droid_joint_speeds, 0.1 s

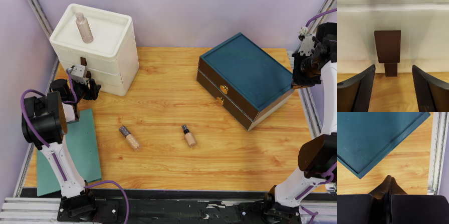R joints -11 97 108 -73 -4 -6, 363 -370 267, 48 -3 -88, -7 -100 0, 0. L joints 17 120 54 49 34 10, 509 366 60, 92 -31 -25, -32 -95 0, 56. Camera -155 30 960, 51 1 -86, 2 -100 0

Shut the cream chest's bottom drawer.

[0.00, 0.00, 0.00, 0.00, 0.00, 0.00, 1.00, -0.01, 0.01, 0.01, -0.02, -0.01, 0.00, 0.32]
